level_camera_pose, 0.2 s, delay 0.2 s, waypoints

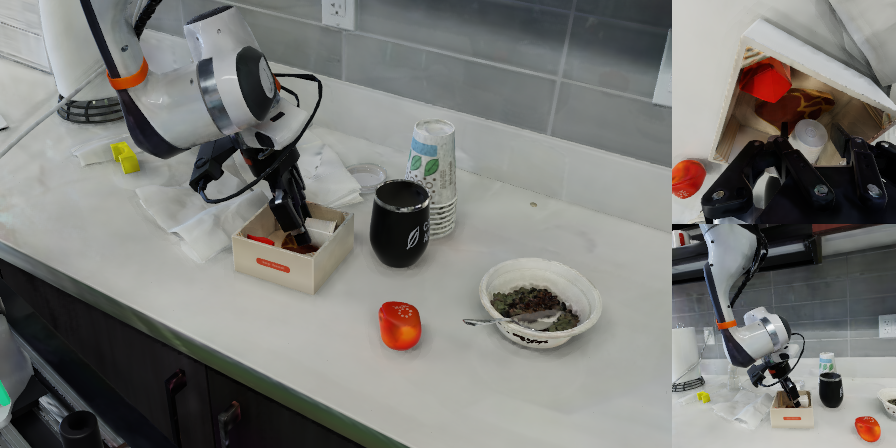R -43 645 957, 33 94 -1, 2 1 100, 48. Camera 687, 0 55 83, 100 -1 0
R489661489533594499502501600048

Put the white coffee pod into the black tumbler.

R490661489533594499501501600048
